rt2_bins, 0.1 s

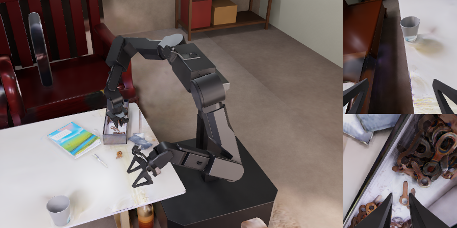R 416 -266 37, -3 0 -100, 95 31 -3, 24. L 465 299 183, 85 7 -53, -1 -99 -15, 99. Base. Camera 651 1352 1214, -26 -78 -56, -95 31 0

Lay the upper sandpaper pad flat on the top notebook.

0 127 127 145 126 128 129 181 128 128 128 128 128 128 3 128 128 128
